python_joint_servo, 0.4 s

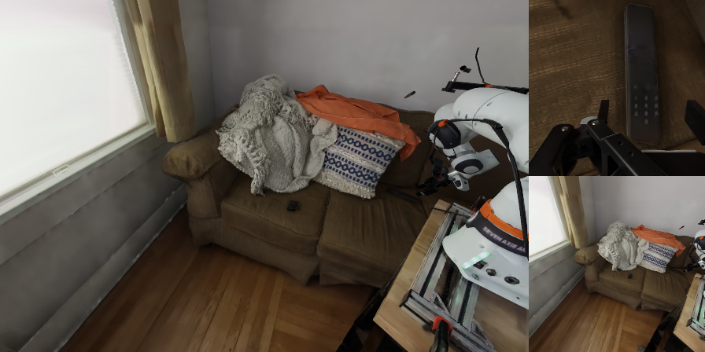R joints -42 92 -49 -77 106 112 39, 612 208 66, -7 46 -88, 98 19 2, 72. Camera -666 166 795, 57 56 -60, 74 -67 6
arm.servo_j([-0.737, 1.602, -0.850, -1.340, 1.843, 1.946, 0.680])
arm.gripper.move(0.072)

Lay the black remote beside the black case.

arm.servo_j([-0.793, 1.648, -0.764, -1.218, 1.798, 2.039, 0.704])
